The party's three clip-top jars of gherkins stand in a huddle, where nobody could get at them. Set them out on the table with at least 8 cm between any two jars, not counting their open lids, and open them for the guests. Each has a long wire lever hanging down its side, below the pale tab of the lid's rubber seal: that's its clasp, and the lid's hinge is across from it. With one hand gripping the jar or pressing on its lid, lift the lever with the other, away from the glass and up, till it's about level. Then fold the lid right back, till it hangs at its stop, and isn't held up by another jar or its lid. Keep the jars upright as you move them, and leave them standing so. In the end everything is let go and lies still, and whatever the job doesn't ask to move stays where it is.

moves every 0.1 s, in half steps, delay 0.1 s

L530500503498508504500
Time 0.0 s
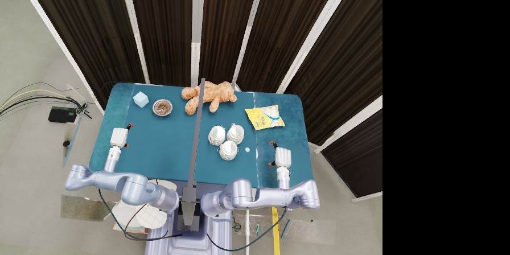C563 R620801364456580541504457590106e617720289 L416799391538584539522451584105e390728315

L559500507497518508500
L575500509497522510500
L571500508497520510500
L575500507497520508500
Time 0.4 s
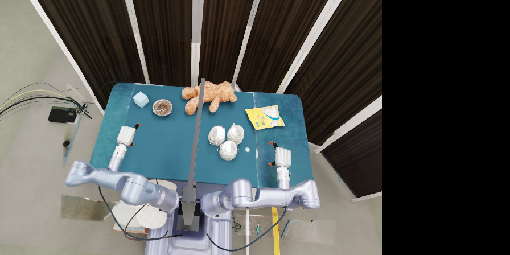C563 R620801364456580541504457590106e617720289 L427800393536587533535454582105e391727319

L547500506499512506500
L547502504497512506500
L561504507497514508500
L575500507497518508500
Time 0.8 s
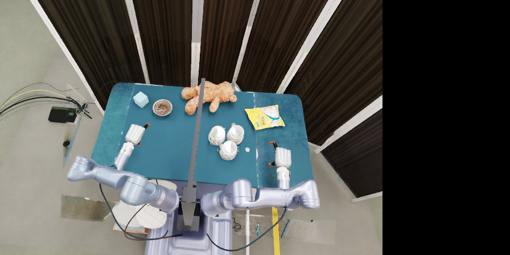C563 R620801364456580541504457590106e617720289 L437800393534589529544458579105e392726323

L549500506498512504500
L549502506498512504500
L561506507497514508500
L579502505497516506500
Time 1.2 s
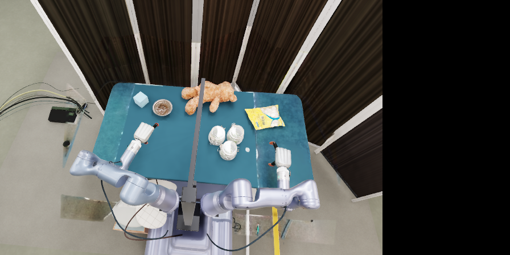C563 R620801364456580541504457590106e617720289 L450800395531592523555462574105e395725329

L551502504498510504500
L551504504496510504500
L563506506497514506500
L581502507497518506500
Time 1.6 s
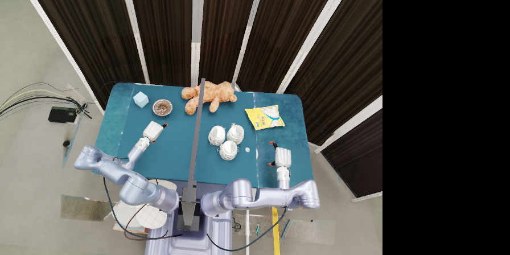C563 R620801364456580541504457590106e617720289 L460801396529594520562466571105e397726334

L551502504498510504500
L550502502498510502500
L563506504497514506500
L579504505497516506500
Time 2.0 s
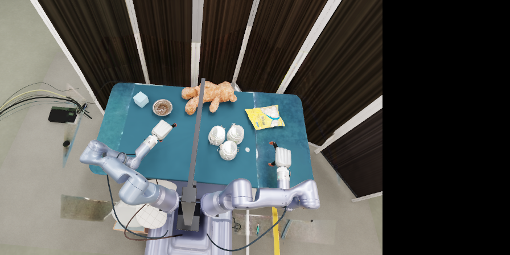C563 R620801364456580541504457590106e617720289 L474802397526595515571470564105e403726341

L551502504498510504500
R488502503498498500460 L550504502496510504500
R476504506496494502460 L563506504497514506500
R470504507494494503466 L579502505497516506500
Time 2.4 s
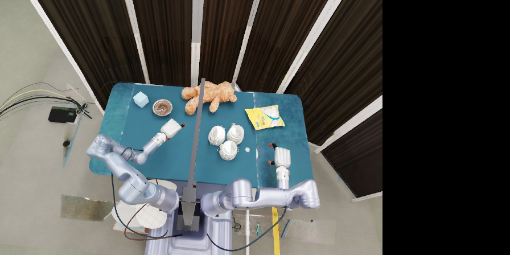C563 R619801364455580540504457590074e617720290 L485803399523597511577475558105e409726347

R482504504496496500481 L551502504499510506500
R474504506494494503495 L552502501498510504500
R463508507490492503500 L563508504497514506500
R453506510490490505500 L577504505497516506500
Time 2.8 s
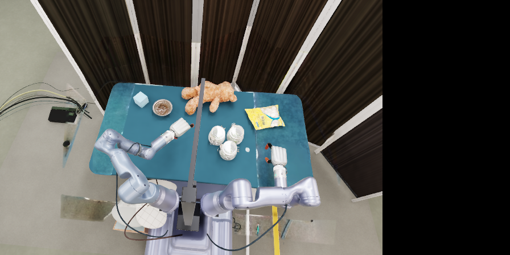C563 R613802366452581534500461592045e617718292 L497803400519598508583479552105e417725353

R472504504494494503500 L549504504498510504500
R472506506492492503500 L550504502498510504500
R463508507488490503500 L563506504499514508500
R455506512488490503500 L579502503499518508500
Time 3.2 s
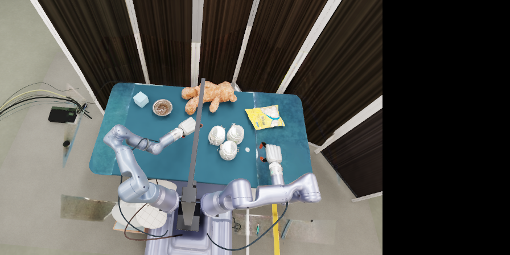C563 R606803367448582527496467594045e617716295 L509804402515599506588484545105e425724358

R472504506492494503500 L550504502498512504500
R470504507494494503500 L550504500496510504500
R463506507492494501500 L563506504497514508500
R453506510490494503500 L579502503497518508500
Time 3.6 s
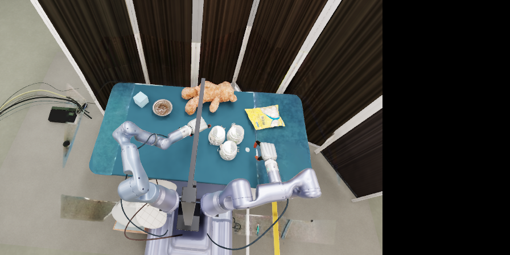C563 R599804369446582519491472596045e616713298 L520805403511599503592489537105e435722362

R471502509494496503500 L550504500498512504500
R470502507496496500500 L550504500498512504500
R466504505 L556508503497514508500
R461502508496498502500 L562502500499516506500
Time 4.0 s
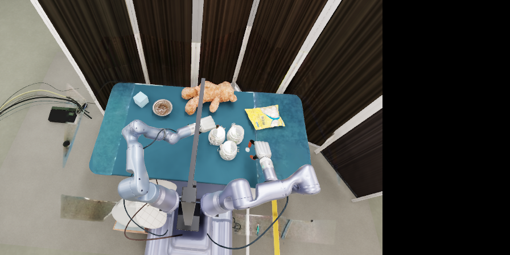C563 R593805370446583514489476596045e615712301 L530806404507600501595493530105e443722363

R470500505 L550504498499514506500
R482500504 L530504497500508504500
R484500503498498502500 L526502498500508504500
R484500503 L524504498498508504500
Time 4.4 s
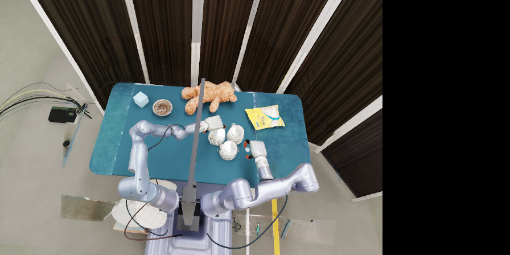C563 R586806371445582511488478597045e615713303 L540806405503600500598497521105e451724364

R484500503 L526502498500508502500
R488500503 L520504496500506502500
R488498503 L514504499498506502500
R488500503 L514502501
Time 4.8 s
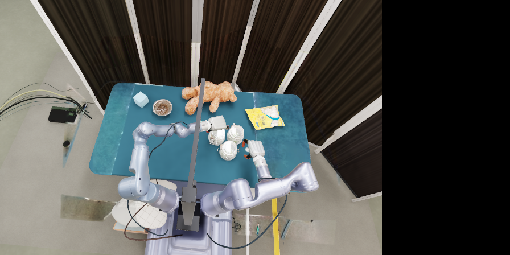C563 R584806371444582510487479597045e615713304 L545806405502600500599498516105e452728363

R488500503 L514506499498504502500e506524495
R490498503 L516506497498506504500
R494498503498500500500 L508504497e504516496
R496500502 L502504496
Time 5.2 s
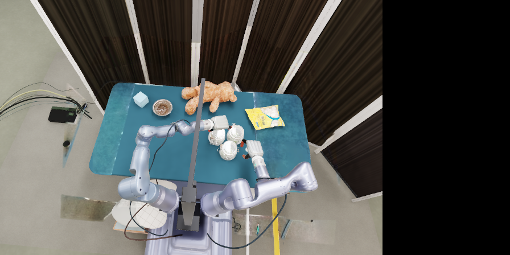C563 R582806371444582510487479597045e615714305 L548806406500600500599500513105e452734362

L500502496
hold
hold
hold
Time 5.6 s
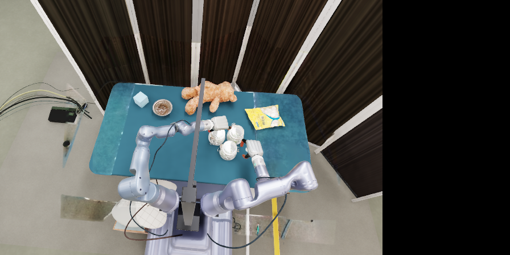C563 R582806371444583510487480597045e615714305 L548807406499600499599501513105e453734362

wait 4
L498522500
L496544500
L493554493
L499544490
L502528496498498498492
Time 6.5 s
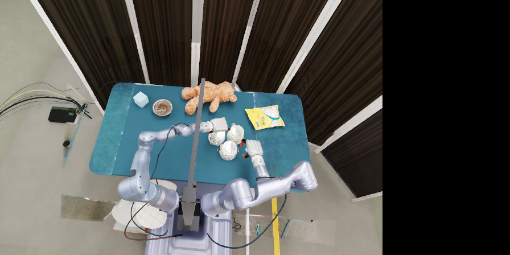C563 R582806371444582510487480597045e615714305 L547813406499600500599501512105e452743359

L501522494498498498492
L500512496498500500466
L500506498498500500470
L498504500500500500484
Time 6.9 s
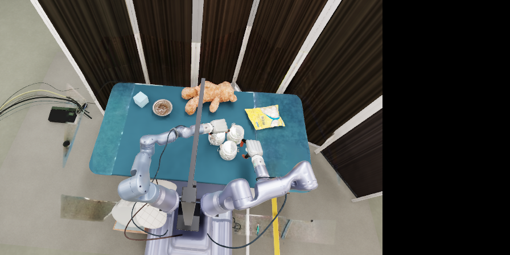C563 R582806371444582510487480597045e615714305 L548816406500600500599500513088e453749356

L498504498500500500484
L498504498500500502484
L498504498
L498504498
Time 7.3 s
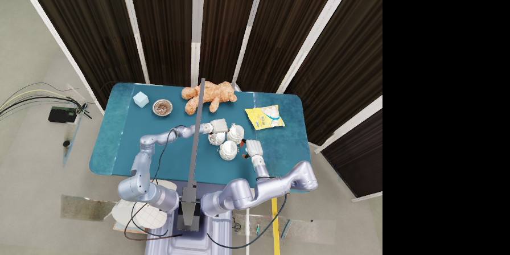C563 R582806371444582510487480597045e615714305 L548816406500600500599500513088e453748357

L496490498498498500490
L494478497498496500490
L490474495504490502490
L489474509508488499490e535388531
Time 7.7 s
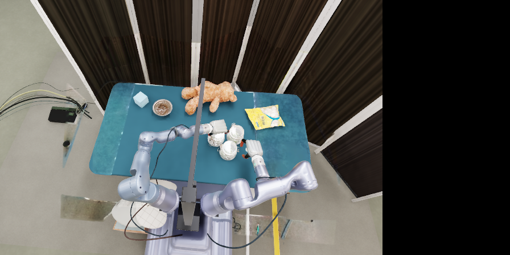C563 R582806371444582510487480597045e615714305 L547816403499600496599501515088e454741359

L476468522508480499490e537404515
L466472521506466497490
L466478503504462496490
L460486502502460496490
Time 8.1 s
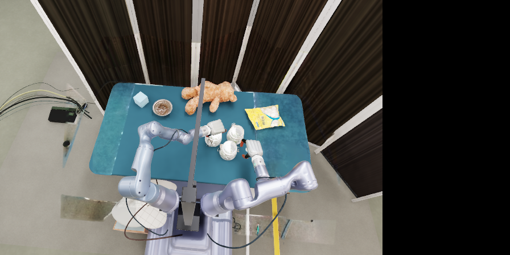C563 R582806371444582510487480597045e615714305 L541814402498600498595502530088e462722363

L459484508504458498490
L461482508506458497490
L460484506504460498490
L458490500504460498490
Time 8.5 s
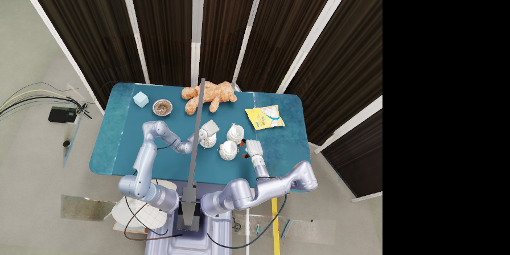C563 R582806371444582510487480597045e615714305 L532813400499600498583502556088e468718362

L460488500504462498490
L462488497504462498490
L460488500504460500490
L460490498504462500490
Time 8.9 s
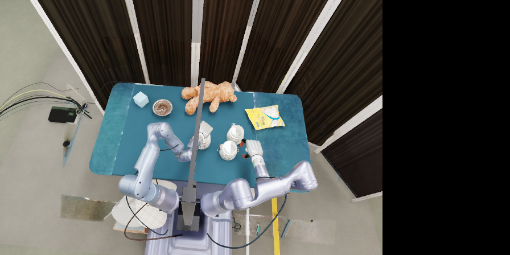C563 R582806371444582510487480597045e615714305 L523813398500600497564502576088e472719360

L460490498504462500490
L460488498506460497490
L460488500506460497490
L458488500504462500490
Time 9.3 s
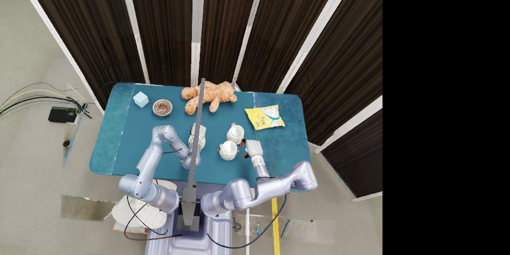C563 R582806371444582510487480597045e615714305 L516813395500600497544502590088e476722359

L456488500504462500490
L456488500506462499490
L456490498506460499490
L458490498506462499490
